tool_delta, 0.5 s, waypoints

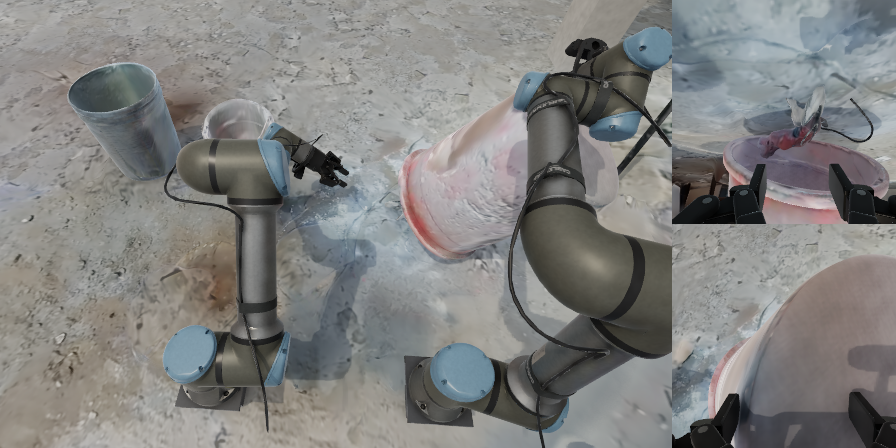R 548 595 799, -7 82 57, 98 15 -10, 88. L 53 987 884, 80 59 -11, 14 0 99, 54. Camera 1195, 2 82 57, 100 -2 0

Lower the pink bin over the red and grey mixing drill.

R496473513495498498500 L500500500500500500501
